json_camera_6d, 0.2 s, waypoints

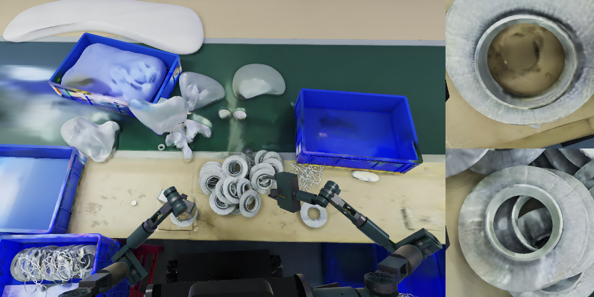R 213 169 1228, -50 -8 86, -15 -97 -17, 80. L -183 272 1218, 1 42 91, 91 37 -18, 80. Camera 1282, 0 -43 -90
{"right": {"position": [0.213, 0.169, 1.228], "rotation": [-0.855, 0.216, -0.472, -0.150, -0.973, -0.174], "gripper": 0.080}, "left": {"position": [-0.183, 0.272, 1.218], "rotation": [0.408, -0.829, 0.383, 0.913, 0.367, -0.178], "gripper": 0.080}}

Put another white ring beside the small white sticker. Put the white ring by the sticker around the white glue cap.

{"right": {"position": [0.207, 0.168, 1.238], "rotation": [-0.856, 0.212, -0.472, -0.147, -0.974, -0.172], "gripper": 0.080}, "left": {"position": [-0.181, 0.278, 1.223], "rotation": [0.404, -0.829, 0.388, 0.915, 0.365, -0.173], "gripper": 0.079}}
